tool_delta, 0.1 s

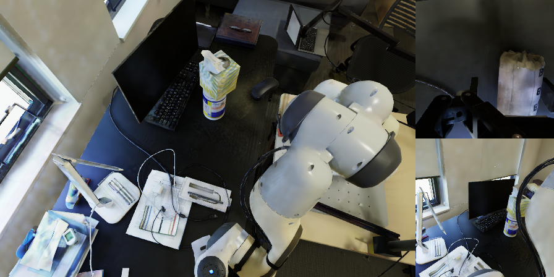R 11 981 -28, 1 100 1, -38 2 -92, 72. Camera 1015, 0 89 45, 100 0 0

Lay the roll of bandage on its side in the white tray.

R496511505499500502459
